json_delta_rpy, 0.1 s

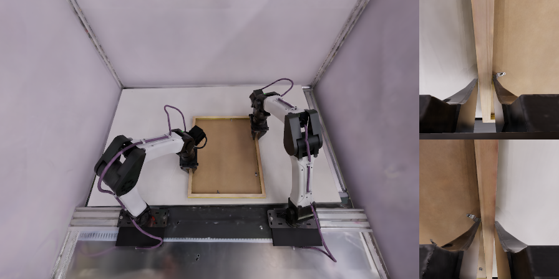R 390 -200 23, 6 0 -100, 0 -100 0, 18. L 211 122 24, 8 -1 -100, 1 -100 2, 20. Camera -120 10 856, 51 3 -86, 1 -100 -3

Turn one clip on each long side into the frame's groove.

{"right": {"position": {"x": 0.5, "y": -0.4, "z": 4.9}, "grip": 0.67}, "left": {"position": {"x": 0.0, "y": 0.0, "z": 4.5}, "grip": 0.71}}
